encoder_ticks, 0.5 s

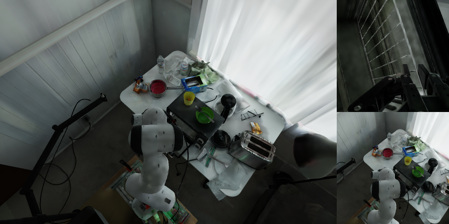R joints 19 20 29 -138 -91 117 62, 447 254 77, 72 -40 -57, -50 27 -82, 21. Camera 40 -86 1268, 32 32 -89, 70 -72 0
2268,2278,2383,477,1009,3374,2756,21

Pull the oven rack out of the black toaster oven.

2295,2235,2429,405,1066,3354,2799,0
